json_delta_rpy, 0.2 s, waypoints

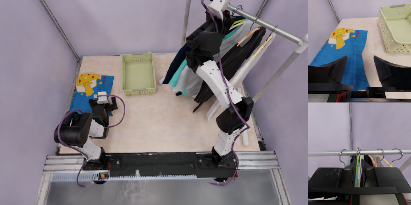R 434 -286 520, 57 -78 25, -81 -58 7, 18. L 355 314 60, 98 14 -16, 13 -99 -9, 91. Camera -145 0 937, 47 2 -88, -2 -100 -3

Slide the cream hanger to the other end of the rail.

{"right": {"position": {"x": 2.8, "y": 1.4, "z": -1.9}, "rotation": {"roll": -0.2, "pitch": 0.5, "yaw": 0.2}, "grip": 0.20}, "left": {"rotation": {"roll": 0.0, "pitch": -0.1, "yaw": 0.0}}}
